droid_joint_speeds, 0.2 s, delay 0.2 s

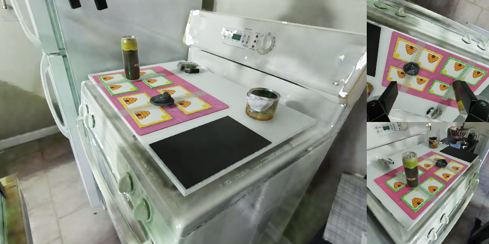R joints 28 -37 -5 -131 -7 105 6, 385 134 310, 19 2 -98, -31 95 -4, 88. Camera 242 -375 348, 53 66 -54, 79 -61 4

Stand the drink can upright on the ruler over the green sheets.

[-0.04, -0.01, 0.03, -0.01, 0.02, 0.01, 0.00, 0.00]
